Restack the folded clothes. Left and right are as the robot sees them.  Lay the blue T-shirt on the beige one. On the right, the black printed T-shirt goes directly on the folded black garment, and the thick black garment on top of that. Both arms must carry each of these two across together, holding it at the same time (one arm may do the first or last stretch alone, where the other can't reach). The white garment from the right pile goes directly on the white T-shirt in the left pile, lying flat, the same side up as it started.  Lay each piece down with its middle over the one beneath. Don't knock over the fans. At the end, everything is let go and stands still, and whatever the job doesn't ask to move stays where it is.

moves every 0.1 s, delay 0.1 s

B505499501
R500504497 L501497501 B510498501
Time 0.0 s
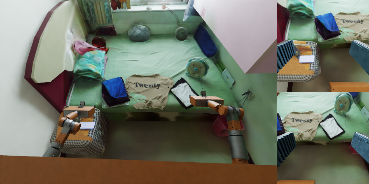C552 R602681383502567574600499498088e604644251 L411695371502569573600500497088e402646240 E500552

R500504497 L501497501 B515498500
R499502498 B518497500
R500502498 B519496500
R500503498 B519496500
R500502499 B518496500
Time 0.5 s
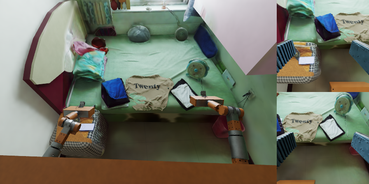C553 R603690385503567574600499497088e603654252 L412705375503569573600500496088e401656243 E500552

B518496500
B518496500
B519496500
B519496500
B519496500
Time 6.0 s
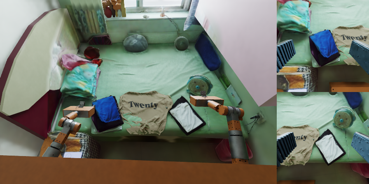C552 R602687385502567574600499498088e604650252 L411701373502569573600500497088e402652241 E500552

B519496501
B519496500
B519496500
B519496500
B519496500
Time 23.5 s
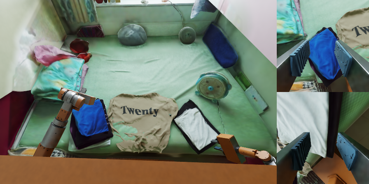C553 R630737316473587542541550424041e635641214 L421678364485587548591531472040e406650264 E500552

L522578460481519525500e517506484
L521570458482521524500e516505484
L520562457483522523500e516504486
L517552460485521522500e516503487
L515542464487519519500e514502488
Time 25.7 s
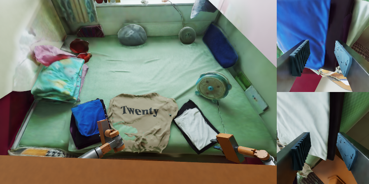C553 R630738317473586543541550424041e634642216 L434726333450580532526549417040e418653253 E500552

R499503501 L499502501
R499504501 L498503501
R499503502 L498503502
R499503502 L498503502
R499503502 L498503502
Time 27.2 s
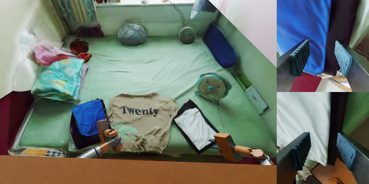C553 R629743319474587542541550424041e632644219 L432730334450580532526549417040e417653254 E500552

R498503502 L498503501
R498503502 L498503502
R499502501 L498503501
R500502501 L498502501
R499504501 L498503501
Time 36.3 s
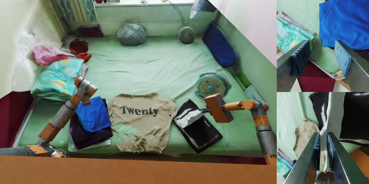C553 R607694358477588541543547423009e632642251 L412677375469588535539546420038e405643283 E500552

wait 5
L503509497499499501500e503502497
L513530488497497503500e512506491
L525554475496495506500e522510483
L535570463495495508500e529513476
L541575454495497509500e534512473
L543568451497499510500e535510472
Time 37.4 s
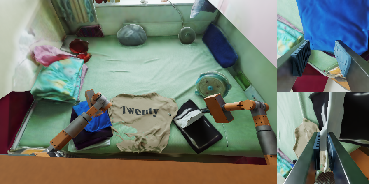C553 R607694358477588541543547423009e632642251 L424705361456585527539546420038e415646275 E500552

L543559451499502509500e533508473
L535542460500503506500e525505478
L523525474500502503500e516503486
L509510490e507501495
L502502498
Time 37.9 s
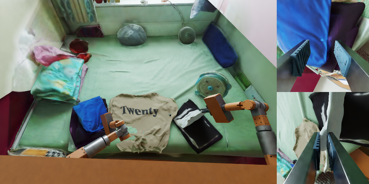C553 R607694358477588541543547423009e632642251 L438725342448581528532549419038e426649264 E500552

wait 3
L499501501
L499502501
L498502501
L498502501
L498503501
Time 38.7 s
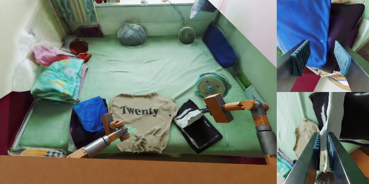C553 R607694358477588541543547423009e632642251 L438725343448581528532549419038e426649265 E500552

L498503501
L498503502
L498503502
L499501501
L499501501
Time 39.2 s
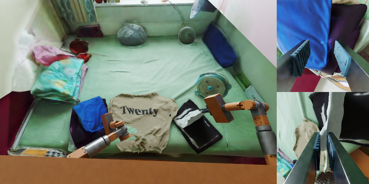C553 R607694358477588541543547423009e632642251 L438726344448581529532549419038e426649265 E500552

L498503501
L498503501
L498503501
L498502501
L499501501
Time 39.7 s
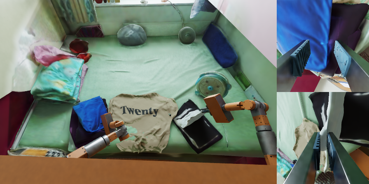C553 R607694358477588541543547423009e632642251 L437728344448581529532549419038e426649266 E500552

L498502501
L498503501
L498503501
L498503501
L498503501
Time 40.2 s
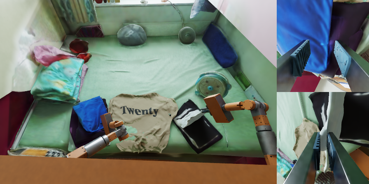C553 R607694358477588541543547423009e632642251 L437729345448581529532549419038e425649266 E500552

L498502501
L499502501
L498502501
L498503501
L498503501
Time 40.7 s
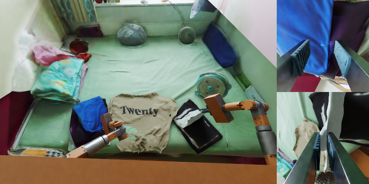C553 R607694358477588541543547423009e632642251 L436730345448581529532549419038e425649267 E500552

L498502501
L499502501
L498502500
L498503501
L498503501
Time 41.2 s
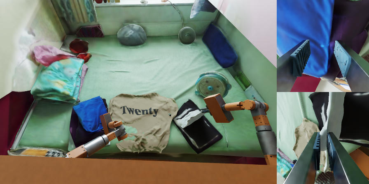C553 R607694358477588541543547423009e632642251 L435732346448581529532549419038e425649267 E500552

L498502501
L498503501
L499502501
L499502501
L498503501
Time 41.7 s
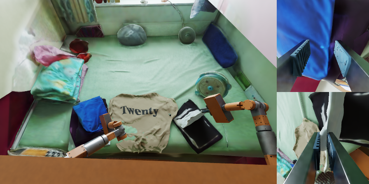C553 R607694358477588541543547423009e632642251 L434733346448581529532549419038e425648268 E500552

L497503501
L498503501
L498502501
L498502501
L499503501
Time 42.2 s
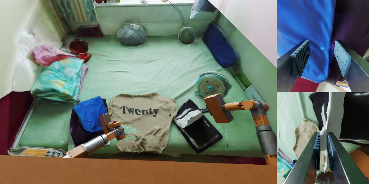C553 R607694358477588541543547423009e632642251 L433734347448581529532549419038e424648268 E500552

L499502500
L498502500
L498503501
L499502501
L499502501
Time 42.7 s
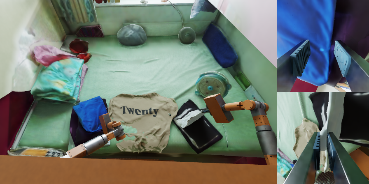C553 R607694358477588541543547423009e632642251 L432735347448581529532549419038e424648269 E500552

L498503501
L498502500
L499502500
L498502501
L498502501
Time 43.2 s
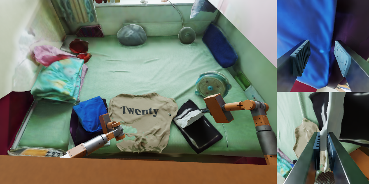C553 R607694358477588541543547423009e632642251 L432737347448581529532549419038e424648269 E500552

L498502501
L498502501
L499502501
L499502501
L500500500
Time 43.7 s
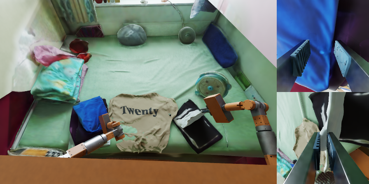C553 R607694358477588541543547423009e632642251 L431737348448581529532549419038e424648270 E500552

L500500500
hold
hold
hold
L501500499
L501499498
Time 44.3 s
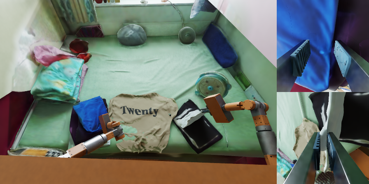C553 R607694358477588541543547423009e632642251 L431737348448581529532549419038e424648270 E500552

L502499498
L502500498
L500501499500500500462
L499502501500500500462
L499502501500500500472
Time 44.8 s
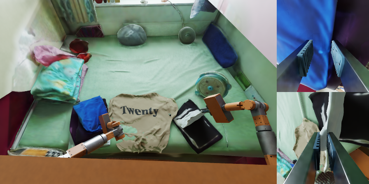C553 R607694358477588541543547423009e632642251 L431737348448581529533550420013e424648270 E500552

L500501500500501500484
L500500500500500500492
L500500500500500500492
L501500500500500500492
hold
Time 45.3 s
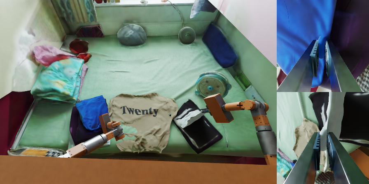C553 R607694358477588541543547423009e632642251 L431737348448581529532550420009e424648270 E500552

hold
hold
hold
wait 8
L501496500
L502492501
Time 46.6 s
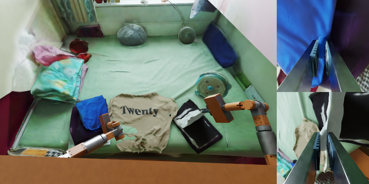C553 R607694358477588541543547423009e632642251 L431736348448581529533550420009e424648270 E500552

L503489502
L503487502
L503486501499500499492
L503486501
L502490502
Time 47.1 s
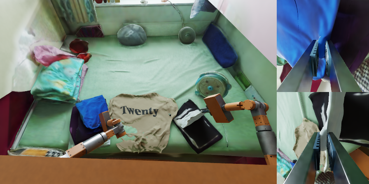C553 R607694358477588541543547423009e632642251 L433730349449581528532548419009e424648269 E500552

L501491502
L501488503500499499492
L501487504
L500486504
L500486504500500499492
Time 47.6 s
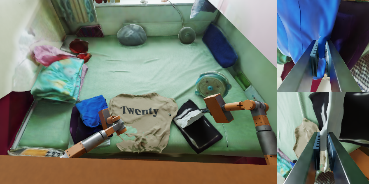C553 R607694358477588541543547423009e632642251 L434724350450582527534547418009e423648269 E500552

L501487504
L501489503
L500489504501500499492
L499488506501500498492
L498487506
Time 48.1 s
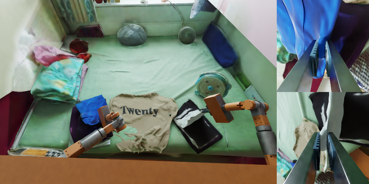C553 R607694358477588541543547423009e632642251 L434717352452583527534547418009e422648270 E500552

L498487506500499499492
L498487506
L499487506501500498492
L499487505
L498493503
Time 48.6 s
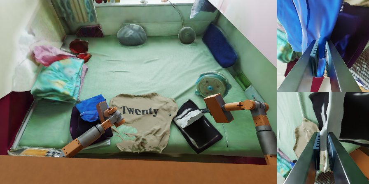C553 R607694358477588541543547423009e632642251 L433711354453584527536546419009e421648271 E500552

L498493504
L497490506500499499492
L497487508501499498492
L496487508
L496488507500500498492
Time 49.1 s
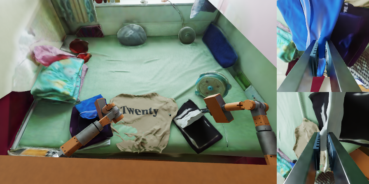C553 R607694358477588541543547423009e632642251 L432706357455585528537546419009e421647273 E500552

L496488507
L496488507501500499492
L498492505
L497492505501500499492
L495490507
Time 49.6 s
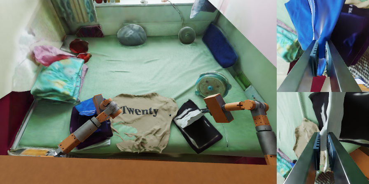C553 R607694358477588541543547423009e632642251 L431701360457586528538545420009e419646275 E500552

L494489508501499498492
L494489508
L494489508
L494489508501500499492
L495489508
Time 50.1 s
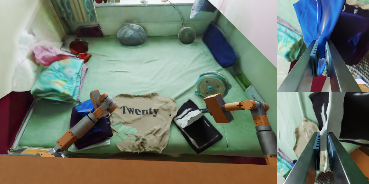C553 R607694358477588540543547423009e632642251 L428695365459587529541545421009e417645278 E500552

L496492506500500499492
L496493506501500498492
L494491507
R499500501 L493490508
L493490509501500499492
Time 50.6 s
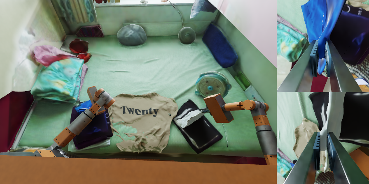C553 R607694358477588540543547423009e632642251 L425690369461587530542545421009e415644281 E500552

R499499501 L493490509501500498492
L493490509
L493490509501500499492
L495493506
R499498502 L494493506501500499492
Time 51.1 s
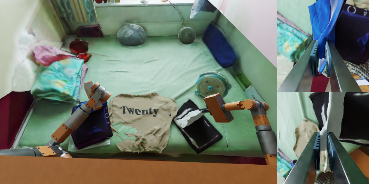C553 R607693358477588540543547423009e632642252 L422686373463588531543545422009e413642284 E500552

R498497504 L493492508
R498497504 L492491509501500499492
R498497503 L492491509501500498492
R498497504 L492492509
R497497504 L492491509501500499492
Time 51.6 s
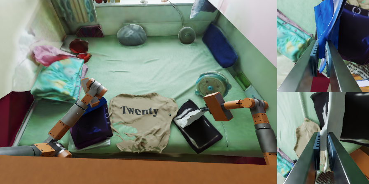C553 R606692360477588541543547423009e631642254 L418681377466589531544545422009e411641287 E500552

R497497504499500500492 L492491509
R499498502 L495495505
R499497503 L495495506501500499492
R497496504 L492493508
R497495505 L491492508501500499492
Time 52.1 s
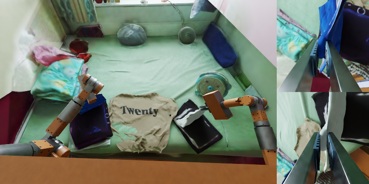C553 R605690362477589540543546422009e631642256 L415678381467589532545545423009e409639289 E500552

R497495506 L491491509502500498492
R497496505 L491492509
R497496505 L492492508
R497495505 L492492509501500499492
R496494506 L491492509501500498492
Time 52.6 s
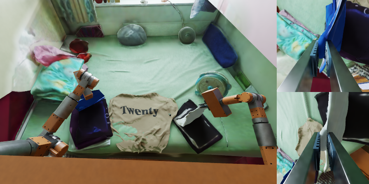C553 R604688364477589540543546422009e630641259 L411674385469589534546545424009e407637292 E500552

R496493507 L490491508501500498492
R495493507501500499492 L490491508
R495494507 L491492508502500499492
R495493507 L491492509
R496493507 L491492508501500499492
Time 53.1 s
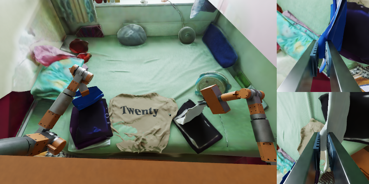C553 R601684368478589540543546423009e628640264 L406670390472589536547545424009e403634296 E500552

R496493507 L491492509
R494480510 L488479511502500498492
R492468512 L485465514502500497492
R495456510 L489453510
R498451505 L496447505
